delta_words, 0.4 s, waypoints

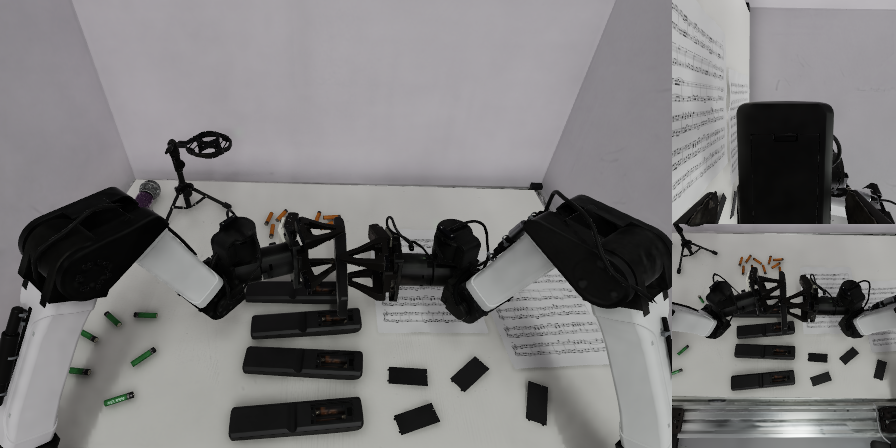R 28 532 501, -100 1 2, -1 -100 2, 48. L 9 535 556, 94 2 34, 1 -100 2, 78. Camera 670, 1 65 76, 100 -2 0

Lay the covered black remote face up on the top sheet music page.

R right 8 up 13 away 1 tipaway 2 tipright 1 close 12 L left 31 up 17 near 14 tipaway 2 tipright 1 open 1
